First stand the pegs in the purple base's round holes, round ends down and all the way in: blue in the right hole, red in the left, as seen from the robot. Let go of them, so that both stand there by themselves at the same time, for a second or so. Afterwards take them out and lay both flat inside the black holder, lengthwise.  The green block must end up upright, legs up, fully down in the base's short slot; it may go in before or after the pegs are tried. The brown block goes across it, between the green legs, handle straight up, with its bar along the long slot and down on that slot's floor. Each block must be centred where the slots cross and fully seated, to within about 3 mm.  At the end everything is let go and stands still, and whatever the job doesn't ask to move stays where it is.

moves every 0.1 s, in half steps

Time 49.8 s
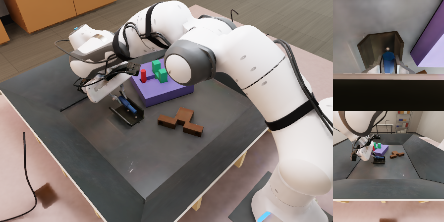C546 R457688443541590485571479567022e522590384

R499530499491502495490
R496522496494502497490
R499518499
R503514500
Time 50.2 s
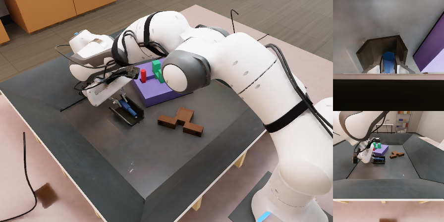C546 R457692443543589483572478566022e520596385

R503516500
R501520499
R500518500
R500514500
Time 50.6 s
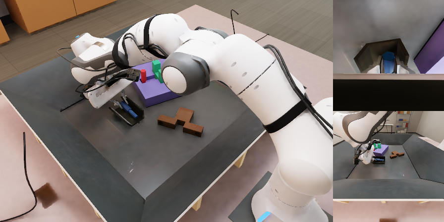C546 R457695443543589483572478566022e520598386

R500514500
R500508500
hold
hold
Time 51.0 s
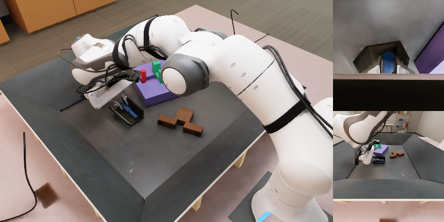C546 R457696444542589483572478566022e520599386

R500502497
R501502496
hold
hold
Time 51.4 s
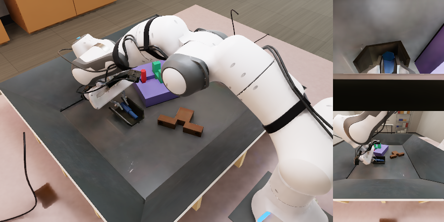C546 R457696443542589482572479566022e520599386

hold
hold
R500500500499500499514
R500500500499500499505
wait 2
